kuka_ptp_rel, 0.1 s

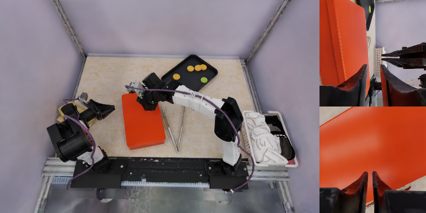R joints 54 115 98 -38 -14 -17, 273 113 144, 13 60 -79, 96 -26 -5, 8. L joints 35 84 20 34 78 -52, 274 289 134, 71 -69 -12, -1 -18 98, 20. Camera -149 42 932, 48 0 -88, 2 -100 1

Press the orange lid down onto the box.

R: PTP_REL {A1 0.63, A2 2.45, A3 3.52, A4 -2.49, A5 0.71, A6 0.73}
R: GRIP(7.4)
L: PTP_REL {A1 0.34, A2 -1.13, A3 -0.25, A4 0.96, A5 -0.42, A6 -1.50}
